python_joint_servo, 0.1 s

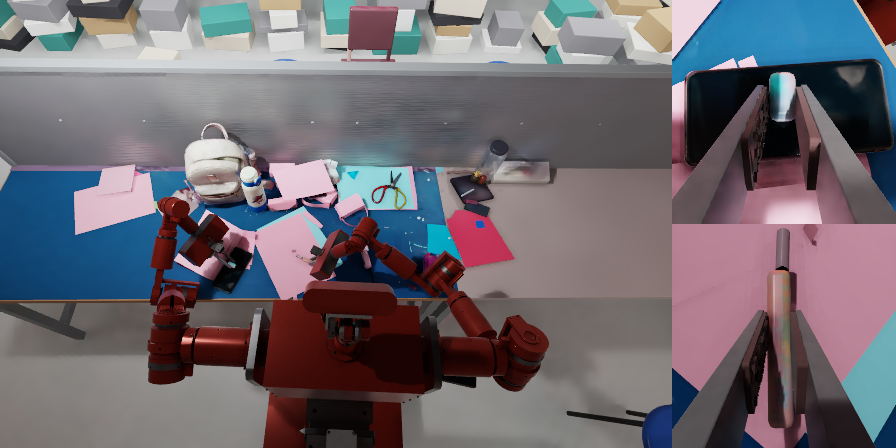R joints 155 -106 -144 -62 49 82 -7, 373 105 47, 18 46 -87, 93 -37 0, 12. L joints -116 -66 96 -98 -64 123 86, 353 399 56, -22 -45 -87, -91 43 0, 15. Camera -156 29 1251, 50 0 -87, 4 -100 2
right.servo_j([2.710, -1.858, -2.517, -1.080, 0.861, 1.425, -0.114])
right.gripper.move(0.012)
left.servo_j([-2.026, -1.153, 1.679, -1.705, -1.111, 2.153, 1.496])
left.gripper.move(0.015)

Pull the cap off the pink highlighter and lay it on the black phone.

right.servo_j([2.695, -1.854, -2.525, -1.074, 0.858, 1.404, -0.119])
right.gripper.move(0.000)
left.servo_j([-2.009, -1.153, 1.680, -1.695, -1.097, 2.131, 1.518])
left.gripper.move(0.000)
